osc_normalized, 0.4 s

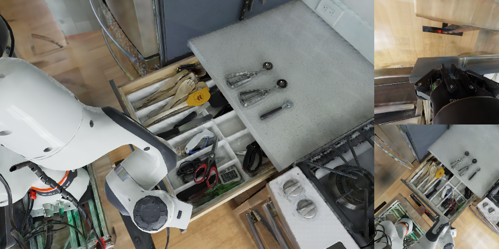R 281 -200 -60, 7 20 -98, -10 98 19, 27. Camera 299 -345 783, 18 41 -89, 92 -39 1

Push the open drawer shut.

[0.364, 0.033, -0.012, -0.011, -0.074, -0.002, 0.38]
